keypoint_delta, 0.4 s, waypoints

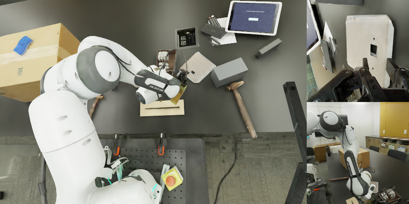R 8 905 424, 61 57 55, -42 82 -38, 35. Camera 954, -19 94 28, 98 20 0

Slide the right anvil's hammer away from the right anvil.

R489427504535482487505538433
